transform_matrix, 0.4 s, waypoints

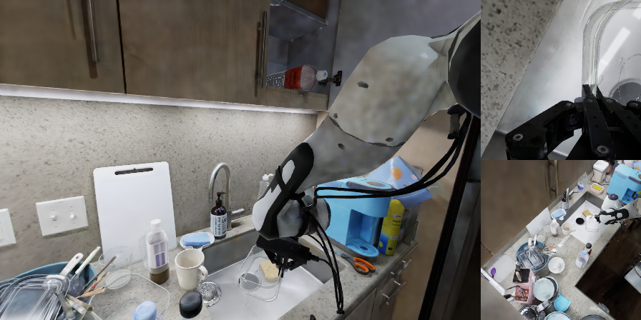R 592 106 59, 7 -3 -100, 77 64 3, 4. Camera 165 462 540, 89 -41 -21, -41 -91 3
matrix: -0.635 0.770 0.067 0.592 0.770 0.638 -0.030 0.106 -0.066 0.032 -0.997 0.059; gripper: 0.004

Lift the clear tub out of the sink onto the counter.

matrix: -0.430 0.901 0.055 0.513 0.901 0.433 -0.041 0.124 -0.060 0.032 -0.998 0.068; gripper: 0.000
